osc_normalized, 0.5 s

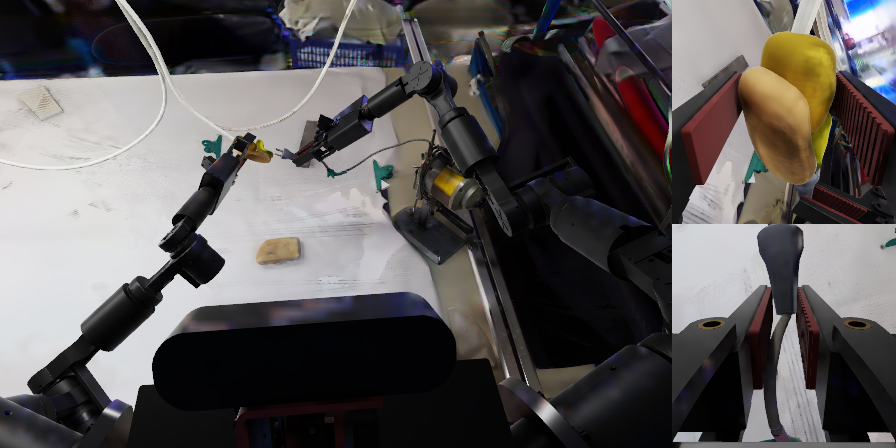R 675 26 327, 17 70 -69, 97 -24 -1, 14. L 677 154 365, 93 -24 -27, 14 -45 88, 55. Camera -126 -12 1054, 63 -4 -78, -7 -100 -1

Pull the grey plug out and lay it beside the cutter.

[0.002, -0.068, -0.067, -0.015, 0.014, -0.109, 1.00, -0.001, 0.001, 0.003, 0.000, 0.000, 0.000, -1.00]
